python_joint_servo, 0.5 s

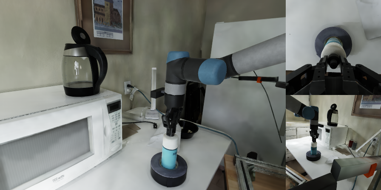R joints -193 -96 120 -115 -90 -13, 433 42 205, 0 0 -100, 0 -100 0, 25. Camera 191 550 503, 59 -76 -27, -79 -61 2
arm.servo_j([-3.360, -1.679, 2.101, -2.000, -1.568, -0.219])
arm.gripper.move(0.025)

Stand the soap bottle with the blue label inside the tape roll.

arm.servo_j([-3.359, -1.675, 2.104, -2.006, -1.568, -0.219])
arm.gripper.move(0.004)
